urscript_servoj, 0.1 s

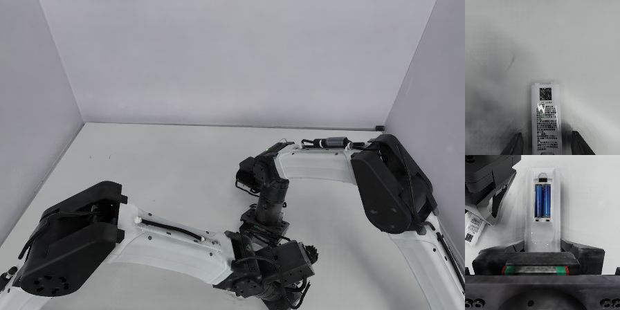R joints 45 136 104 -68 -25 72, 239 -62 15, -42 19 -89, 48 87 -4, 50. L joints -78 130 92 -23 -12 -21, 147 -115 14, 29 -41 -87, -82 -58 0, 40. Camera -165 1 671, 76 0 -66, 1 -100 2
servoj([0.7799, 2.3671, 1.8091, -1.1933, -0.4423, 1.2544]) # right
rq_move(121) # right
servoj([-1.3585, 2.2751, 1.6051, -0.4011, -0.2055, -0.3651]) # left
rq_move(148) # left

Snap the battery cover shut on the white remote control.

servoj([0.7759, 2.3609, 1.8007, -1.1884, -0.4375, 1.2644]) # right
rq_move(148) # right
servoj([-1.3605, 2.2697, 1.5758, -0.3767, -0.2054, -0.3661]) # left
rq_move(147) # left
